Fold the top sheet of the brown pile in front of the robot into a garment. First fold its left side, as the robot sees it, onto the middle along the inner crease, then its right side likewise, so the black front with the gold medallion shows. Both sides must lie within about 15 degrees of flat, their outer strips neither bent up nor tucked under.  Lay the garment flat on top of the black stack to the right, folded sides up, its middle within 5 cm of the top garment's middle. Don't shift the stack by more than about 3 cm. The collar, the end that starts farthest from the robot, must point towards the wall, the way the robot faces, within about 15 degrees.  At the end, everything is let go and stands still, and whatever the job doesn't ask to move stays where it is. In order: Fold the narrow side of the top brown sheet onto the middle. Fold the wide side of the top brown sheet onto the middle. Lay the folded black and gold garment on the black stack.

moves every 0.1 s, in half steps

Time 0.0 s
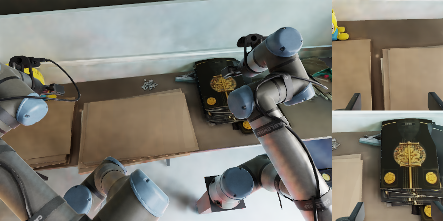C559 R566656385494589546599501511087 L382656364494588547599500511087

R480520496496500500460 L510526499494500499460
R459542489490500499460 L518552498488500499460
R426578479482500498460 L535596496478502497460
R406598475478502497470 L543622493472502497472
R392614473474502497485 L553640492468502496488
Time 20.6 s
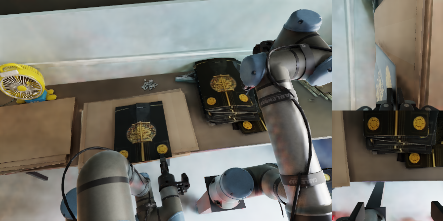C559 R587659365499600505599500511087 L488731329483531594506595470006

R641484517508500501500 L495406522506500503493
R641484517508500501500 L495402526508500503493
R639484516510500501500 L497418526506500501495
R641484517510500501500 L498434520506500501495
R641484517510500501500 L499466512504500500495
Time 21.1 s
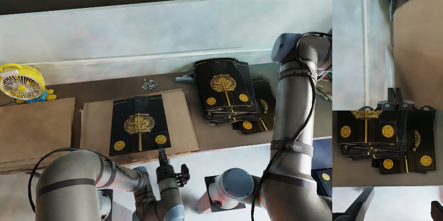C559 R619656369499599512599500511087 L487713333483526595504597474004

R641486517510500501500 L500484504
R613488513508500501500
R589490511506500501500
R543494507
R520496502
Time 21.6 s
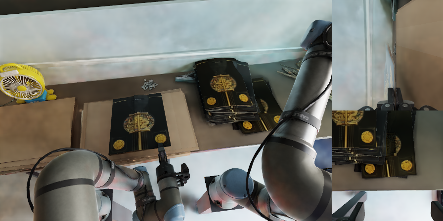C559 R640654371498599517599500511087 L487712334483526595504597475004

hold
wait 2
L507494523
L515486544
L526478584
L532472602
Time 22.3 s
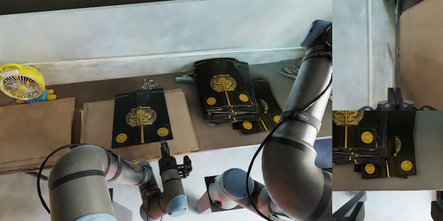C559 R640654371498599517599500511087 L491709343483525595504597475004

L545470616
L555470611
L578476606
L593480600500504500495
L608486593
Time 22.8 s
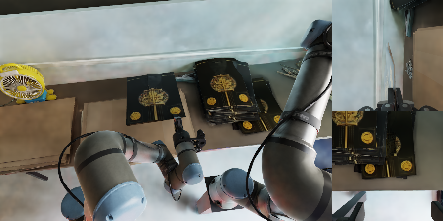C559 R640654371498599517599500511087 L507702368484525595504597475004

L614488592500506500495
L618490590502504500495
L618490590502506502495
L621494581
L624496573500504502495
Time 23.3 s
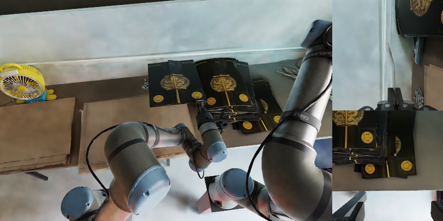C559 R640654371498599517599500511087 L535699388488524596503597476004

L633506554
L638510538
L646516523
L647518519
L647520517
